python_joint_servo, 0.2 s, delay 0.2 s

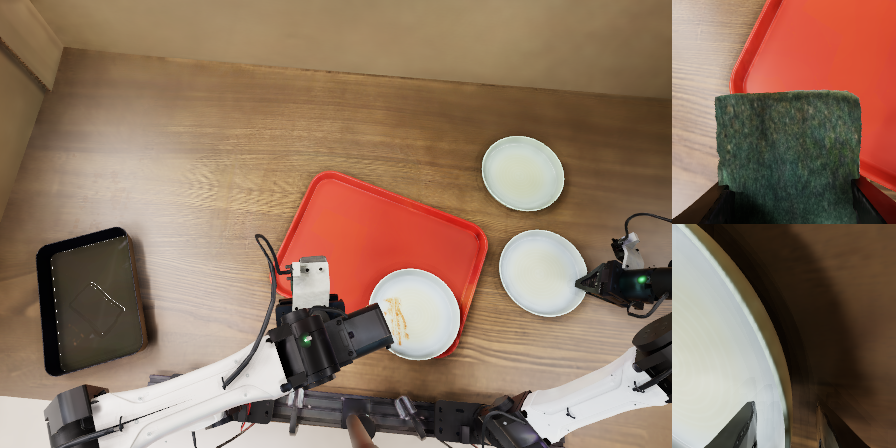R joints -47 128 87 -65 -21 -36, 281 -458 20, 9 43 -90, -21 -87 -44, 26. L joints -63 72 59 -71 -31 -72, 173 97 184, 49 15 -86, 20 -98 -6, 45. Camera 74 51 924, 31 2 -95, 9 -100 1
right.servo_j([-0.819, 2.226, 1.522, -1.136, -0.359, -0.634])
right.gripper.move(0.026)
left.servo_j([-1.102, 1.263, 1.029, -1.241, -0.535, -1.250])
left.gripper.move(0.045)

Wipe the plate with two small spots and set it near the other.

right.servo_j([-0.827, 2.203, 1.575, -1.217, -0.356, -0.645])
right.gripper.move(0.028)
left.gripper.move(0.034)
